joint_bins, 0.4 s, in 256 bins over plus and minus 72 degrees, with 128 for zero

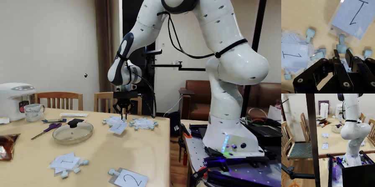R joints 14 27 -33 -131 31 150 31, 488 -187 71, 0 1 -100, 96 29 0, 20. Camera 257 609 417, 16 -96 -23, -99 -16 1

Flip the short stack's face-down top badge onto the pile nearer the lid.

106 145 128 154 142 108 147 1
